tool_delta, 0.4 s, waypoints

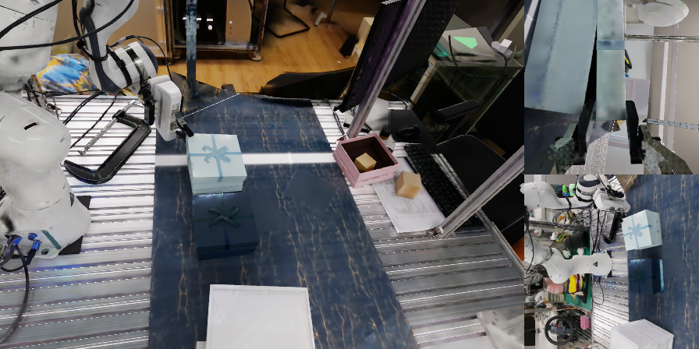R -114 671 711, 67 18 -72, 16 -98 -9, 28. Camera 773, 12 74 66, 99 -15 0

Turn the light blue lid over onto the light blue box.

R502495499501500500489
